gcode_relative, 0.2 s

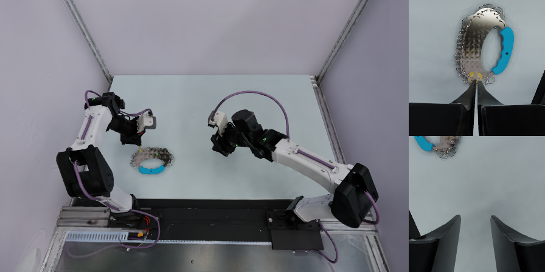R 248 -13 177, 36 72 -59, 90 -44 2, 41. L 273 297 142, 7 -50 -86, -98 -20 3, 1. Camera -171 14 939, 51 2 -86, 2 -100 -2

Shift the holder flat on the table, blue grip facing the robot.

T1 G91 G1 X1.3 Y-21.3 Z-1.3 A0.0 B0.1 C-2.0 S41.7
T2 G91 G1 X-5.7 Y-18.0 Z-4.2 A1.1 B0.0 C-3.5 S0.0
